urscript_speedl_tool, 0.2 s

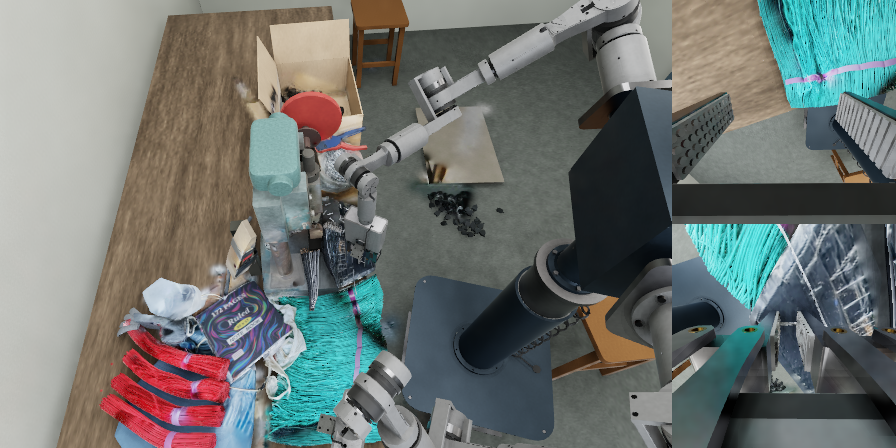R 67 933 472, 2 100 -3, -88 3 47, 15. L 21 810 45, 2 100 1, 25 -1 97, 81. Camera 950, -1 85 53, 100 1 0

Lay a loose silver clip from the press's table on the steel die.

speedl(in_tool([-0.007, 0.004, -0.024, -0.01, 0.08, 0.13]), a=5) # right
rq_move(213) # right
speedl(in_tool([0.000, 0.000, 0.000, 0.00, 0.00, 0.00]), a=5) # left
rq_move(0) # left
